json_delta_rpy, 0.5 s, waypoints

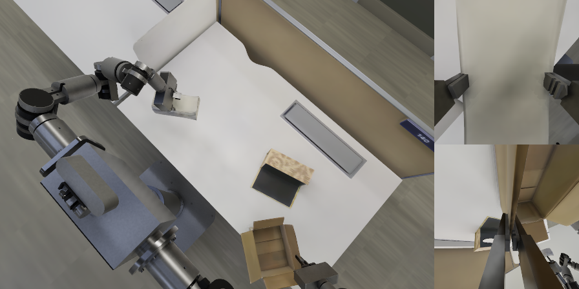R 313 -630 172, 12 52 -84, -80 55 23, 3. L 411 220 265, 15 -22 -96, -80 -60 1, 66. Camera 216 -236 1354, 17 17 -97, 71 -71 0

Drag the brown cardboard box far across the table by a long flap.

{"right": {"position": {"x": 11.5, "y": -57.6, "z": 2.2}, "rotation": {"roll": -5.0, "pitch": -6.8, "yaw": -2.0}, "grip": 0.40}, "left": {"position": {"x": -1.0, "y": 0.3, "z": -0.1}, "rotation": {"roll": 0.0, "pitch": 0.0, "yaw": 0.1}, "grip": 0.32}}
